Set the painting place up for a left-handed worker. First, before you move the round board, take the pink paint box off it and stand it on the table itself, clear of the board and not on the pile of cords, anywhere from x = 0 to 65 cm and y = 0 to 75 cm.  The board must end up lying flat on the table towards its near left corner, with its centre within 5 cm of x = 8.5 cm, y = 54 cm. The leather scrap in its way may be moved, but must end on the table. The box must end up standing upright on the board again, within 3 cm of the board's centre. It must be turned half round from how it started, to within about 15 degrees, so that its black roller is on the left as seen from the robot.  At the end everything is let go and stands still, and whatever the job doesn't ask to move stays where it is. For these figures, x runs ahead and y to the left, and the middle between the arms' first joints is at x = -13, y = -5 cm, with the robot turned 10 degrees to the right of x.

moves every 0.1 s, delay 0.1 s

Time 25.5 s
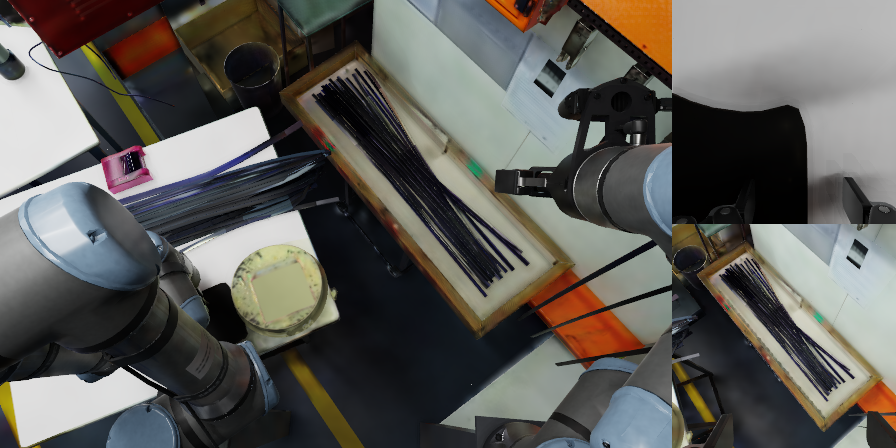C568 R563643319501588547600501495088 L412768311500600500460500592062

L501501500500501500460
L501500500500501500460
L500500500
L500500500500500500460
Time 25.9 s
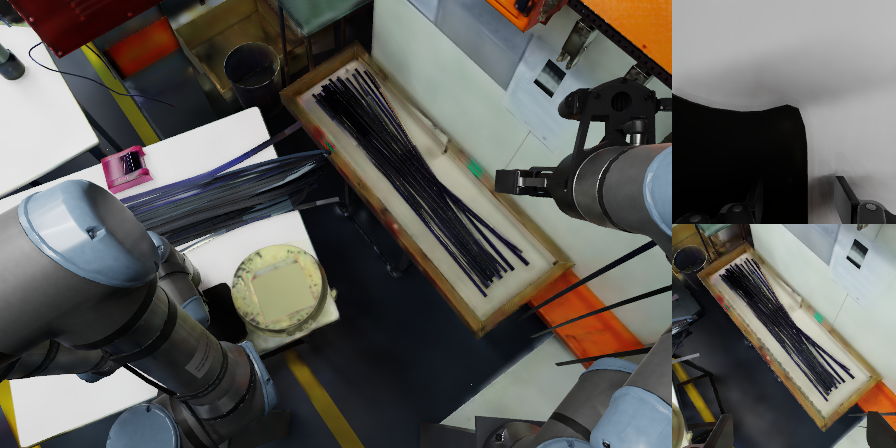C568 R563643319501588547600501495088 L412768311500600500461500592045

L500500500500500500462
L500500500500500500476
L500500500500500500476
L500500499499500500483
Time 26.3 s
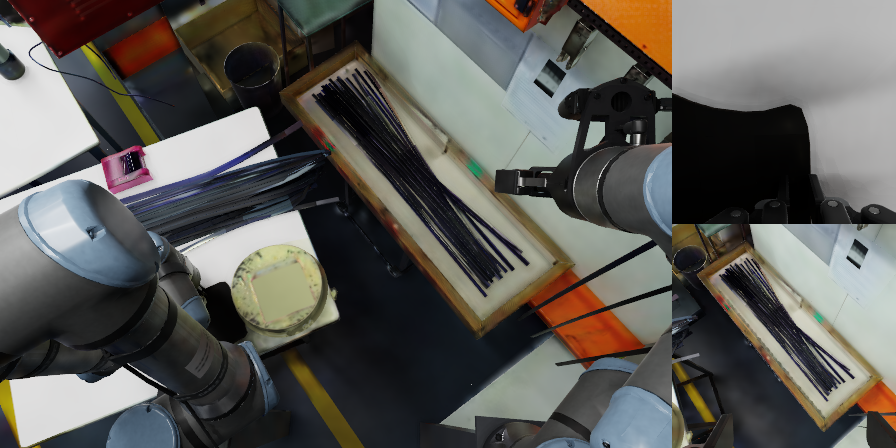C568 R563643319501588547600501495088 L412768312500600501461499592009

L500500499499500500491
L500500499500500500491
L500500500500500500491
hold
